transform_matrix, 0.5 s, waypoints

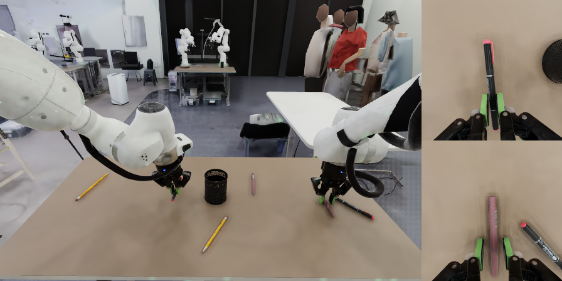R 532 -421 17, 0 0 -100, -6 -100 0, 26. L 534 120 57, 25 -8 -97, -9 -99 6, 10. Camera -115 2 577, 89 -1 -45, 0 -100 1
right matrix: 0.998 -0.058 -0.002 0.532 -0.058 -0.998 -0.001 -0.421 -0.002 0.001 -1.000 0.017; gripper: 0.026
left matrix: 0.965 -0.092 0.246 0.534 -0.074 -0.994 -0.082 0.120 0.252 0.061 -0.966 0.057; gripper: 0.010

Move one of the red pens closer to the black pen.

right matrix: 0.998 -0.058 -0.002 0.533 -0.058 -0.998 -0.001 -0.421 -0.002 0.001 -1.000 0.012; gripper: 0.000
left matrix: 0.966 -0.006 0.259 0.540 0.017 -0.996 -0.087 0.081 0.258 0.088 -0.962 0.026; gripper: 0.000
